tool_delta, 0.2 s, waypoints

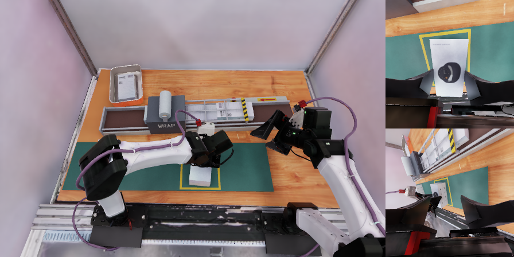R 232 681 358, -47 63 62, 72 68 -16, 85. L 21 783 320, 6 87 49, 99 0 -13, 79. Camera 855, -2 86 51, 100 2 0

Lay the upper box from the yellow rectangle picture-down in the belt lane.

R500500500500500500501 L492484495503497500488
